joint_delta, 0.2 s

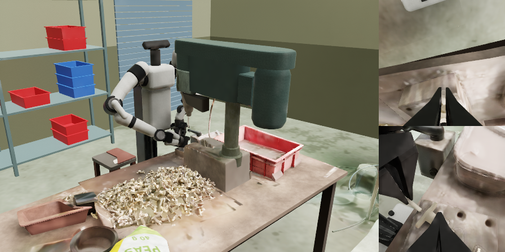R joints -29 55 -72 -110 11 -12 -46, 226 22 63, -33 81 -48, 93 38 0, 0. L joints -60 49 -115 -133 -82 0 -62, 167 42 52, 23 -6 -97, 29 96 1, 5. Camera 1577 -1185 832, -69 63 -34, 67 74 0

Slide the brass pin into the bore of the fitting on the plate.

R498504499501499506500500 L501502504499500502501495
